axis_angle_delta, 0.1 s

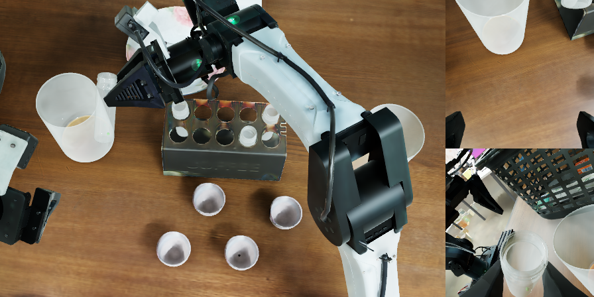R 341 134 230, -38 90 -22, 78 18 -60, 28. L 207 245 204, 51 -22 -83, -35 -93 3, 85. Camera 4 3 856, 38 -4 -92, 1 -100 4

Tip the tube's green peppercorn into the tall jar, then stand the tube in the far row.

right position: -0.4 5.1 -1.3; rotation: -0.26 0.96 0.09 27.1; gripper: 2.4
left position: -1.3 2.5 -1.0; rotation: 0.34 0.37 0.86 8.6; gripper: 8.8
